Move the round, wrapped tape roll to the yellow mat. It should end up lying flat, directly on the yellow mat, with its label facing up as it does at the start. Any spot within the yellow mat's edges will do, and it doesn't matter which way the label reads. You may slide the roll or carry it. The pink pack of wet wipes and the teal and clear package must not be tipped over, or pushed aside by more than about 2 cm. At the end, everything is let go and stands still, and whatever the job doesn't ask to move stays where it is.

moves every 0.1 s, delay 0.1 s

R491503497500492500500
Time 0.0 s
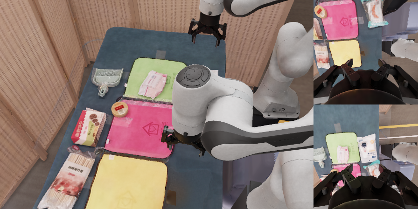C552 R547689472499600498597501475085e662605444 L518691352502600500597498475085e632605322

R482507495500485500500
R469512490500478500500
R459517487500475499500
R465517490500481498500
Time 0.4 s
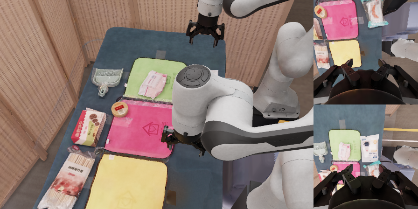C552 R542690470496600499600504491085e659604446 L518691352502600500597498475085e632605322

R461519491500482497500
R458520492500482496500
R461518493500483497500
R457520491500482497500
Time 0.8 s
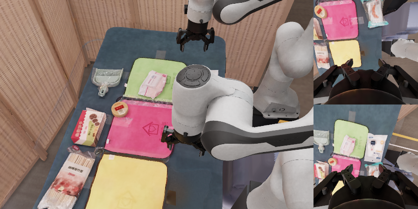C552 R531695466497600499599503511085e647600450 L518691352502600500597498475085e632605322

R454521490500481497500
R459520491500483498500
R456521490500482498500
R455522490500481498500
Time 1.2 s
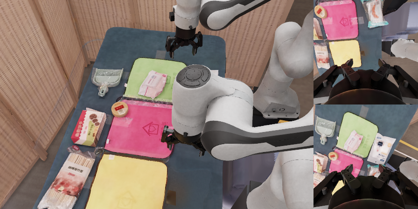C552 R520699463498600499596503528085e634597452 L518691352502600500597498475085e632605322

R459520491500482498500
R457522490500482498500
R454523489500481498500
R459522490500483498500
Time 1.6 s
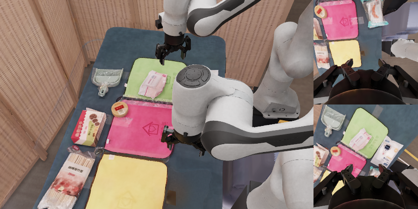C552 R510703461498600499590502543085e623597453 L518691352502600500597498475085e632605322

R456524489500482498500
R454525488500481498500
R459523489500483499500
R457525488500482499500
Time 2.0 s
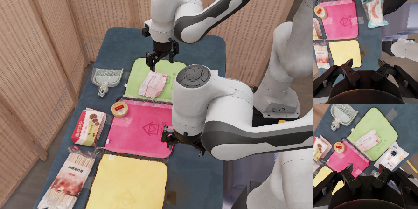C552 R498709457499600499580502560085e609599453 L518691352502600500597498475085e632605322

R455526487500481499500
R459524488500483499500
R457526487500482499500
R455528486500481499500
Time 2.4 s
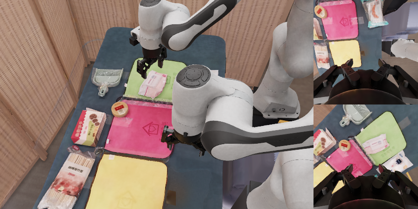C552 R489713455499600499570501572085e599602453 L518691352502600500597498475085e632605322

R460526487500482499500
R458528487500482499500
R456530487500481499500
R460527489500483499500
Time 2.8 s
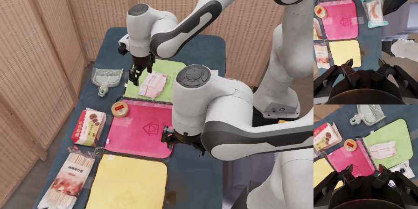C552 R479719451499600499555501583085e588607453 L518691352502600500597498475085e632605322

R458530489501482499500
R457532489501480499500
R462530491501482499500
R461533492502481499500
